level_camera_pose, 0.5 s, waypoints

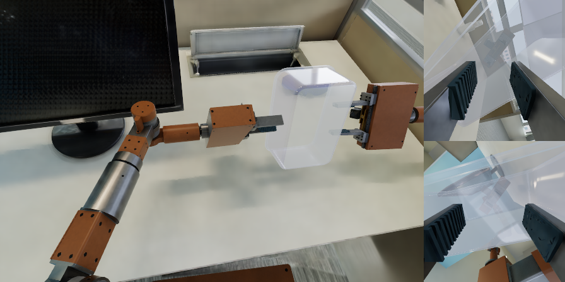R 332 412 360, -100 8 -3, 9 82 -57, 60. L 168 414 339, 99 0 17, 6 -95 -31, 34. Camera 565, 4 82 57, 100 -5 0
R583603340400508497509582443060 L542603335599500517506405469034

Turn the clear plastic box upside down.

R583606341401517500510555417060 L542606337597502524501400505033
